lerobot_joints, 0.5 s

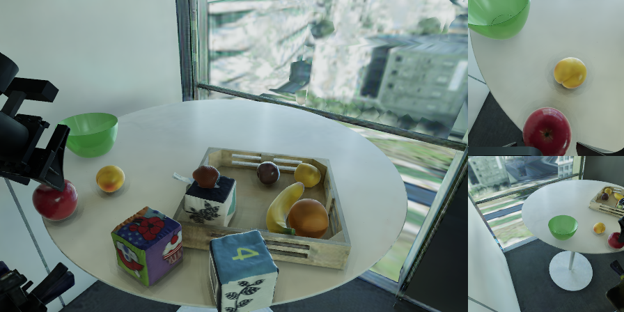R joints 21 81 56 -28 1 0, 316 118 88, 57 20 -80, 34 -94 1, 74. Camera 156 -405 402, 72 47 -50, 56 -83 3
{"j1.pos": 20.8, "j2.pos": 80.7, "j3.pos": 55.6, "j4.pos": -27.8, "j5.pos": 0.8, "j6.pos": 0.4, "grip.pos": 100}

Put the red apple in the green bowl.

{"j1.pos": 20.9, "j2.pos": 85.7, "j3.pos": 55.4, "j4.pos": -25.4, "j5.pos": 1.3, "j6.pos": 1.9, "grip.pos": 100}
